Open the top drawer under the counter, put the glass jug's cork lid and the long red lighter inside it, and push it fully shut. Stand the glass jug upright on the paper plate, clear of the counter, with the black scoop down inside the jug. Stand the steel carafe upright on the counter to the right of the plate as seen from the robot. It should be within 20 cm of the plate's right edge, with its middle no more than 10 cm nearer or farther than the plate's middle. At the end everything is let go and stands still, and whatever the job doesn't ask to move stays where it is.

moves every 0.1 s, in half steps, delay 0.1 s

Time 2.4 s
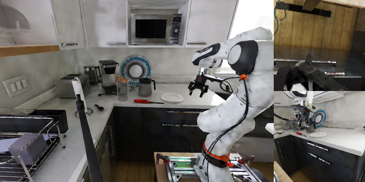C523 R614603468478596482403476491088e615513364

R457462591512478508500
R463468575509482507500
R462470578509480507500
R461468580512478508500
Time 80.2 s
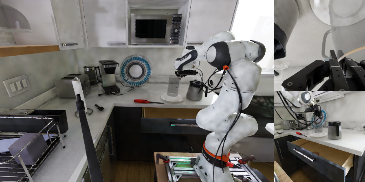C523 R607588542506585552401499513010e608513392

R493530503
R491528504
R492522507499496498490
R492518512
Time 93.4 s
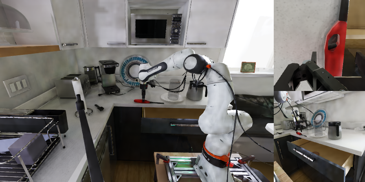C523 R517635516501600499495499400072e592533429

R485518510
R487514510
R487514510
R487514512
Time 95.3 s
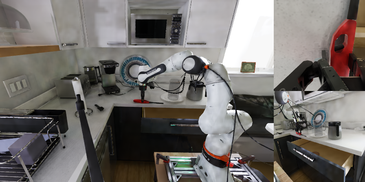C523 R515638518499600500497500400040e591535431

R503400492
R503418486
R501446482
R501472480
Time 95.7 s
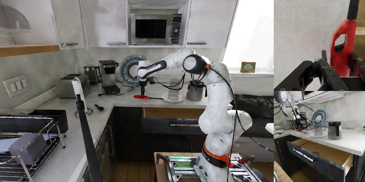C523 R515627520501600502497502400040e591533429

R501486480494500502490
R499490481494500502490
R499490481494500502490
R500490485
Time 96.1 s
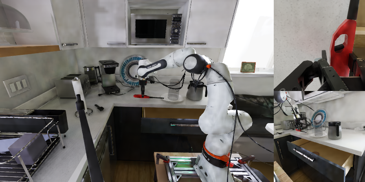C523 R515626519501600501497502400040e591533428

R500490489
R501492493
R502496495
R503500497
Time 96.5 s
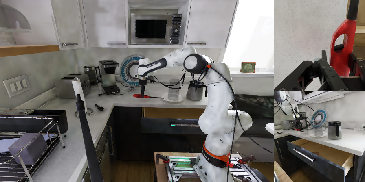C523 R515624517500600500497500400040e591532428

R504502499
R504504499
R504504499
R504504499
hold
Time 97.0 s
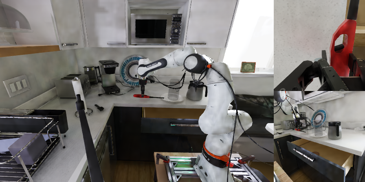C523 R515625517500600500497500400040e591532428

hold
hold
hold
hold
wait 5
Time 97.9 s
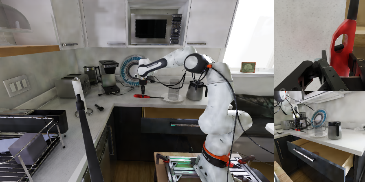C523 R515625517500600500497500400040e591531427

R521504483503506501490
R544508465504512500490
R567510447504518500490
R557504454504516500490
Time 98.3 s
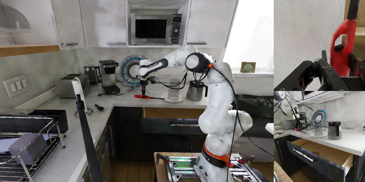C523 R518626515499600501495501400040e593530425

R562502445506518500490
R564502440508520499490
R572506432508522499490
R558502447506518498490
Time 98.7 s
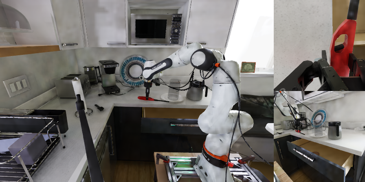C523 R527628509499600503488503401040e597523416

R560502446506520500490
R562504445508520499490
R571508439509522501490
R554504452506518500490
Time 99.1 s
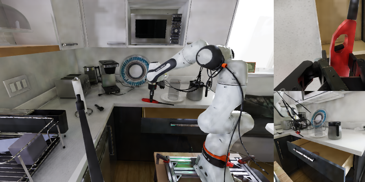C523 R536630501499600505480505402040e599518407

R551516456506516500490
R546528458509516501490
R546540458507518501490
R535558464506514500490
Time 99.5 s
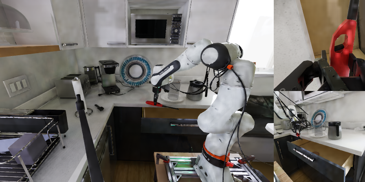C523 R544634494500600508473507404040e600515399

R525570475504512500490
R512570487504508500490
R504578499504504499490
R495588509
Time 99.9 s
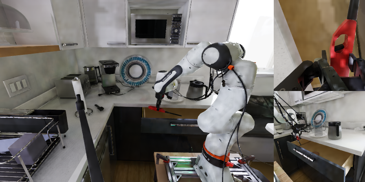C523 R550644489500600509468509406040e601515398

R488588513
R484594515
R482600514
R481596512
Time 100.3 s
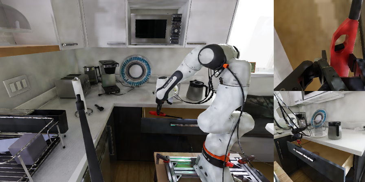C523 R551656489500599511468510406040e601518406

R478594511
R478584511
R477574512
R473562513
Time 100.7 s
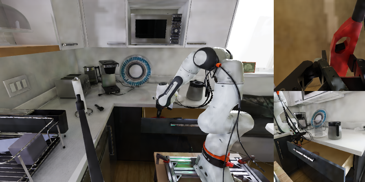C523 R552668488500599510469510405040e600522415

R474554515
R473544513
R500500500500500500490
R500500500
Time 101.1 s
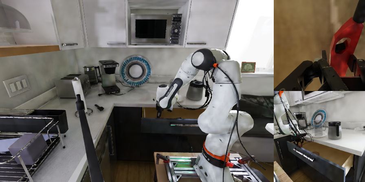C523 R552671489500599511469510406040e600523418

hold
hold
R497500497
R495500498
